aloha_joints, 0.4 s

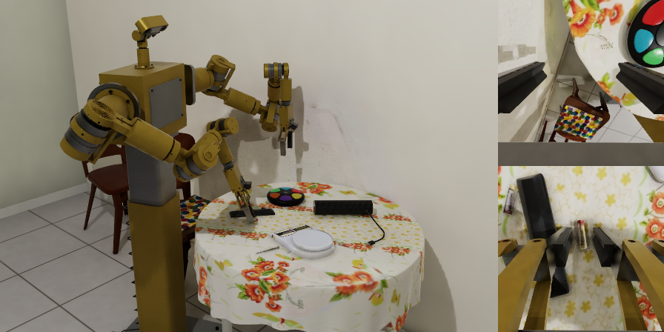R joints -39 110 29 -66 16 98 63, 340 55 17, 35 10 -93, 26 -97 -1, 30. L joints 33 49 -62 -115 -77 136 -69, 356 487 143, 3 2 -100, -1 -100 -2, 91. Camera 929 -1620 875, -32 88 -34, 94 34 0
[0.574, 0.862, -1.091, -2.012, -1.340, 2.376, -1.208, 1.00, -0.679, 1.927, 0.514, -1.145, 0.282, 1.710, 1.102, 0.33]

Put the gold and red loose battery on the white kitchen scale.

[0.574, 0.862, -1.091, -2.012, -1.340, 2.376, -1.208, 1.00, -0.676, 1.926, 0.512, -1.141, 0.284, 1.709, 1.103, 0.19]
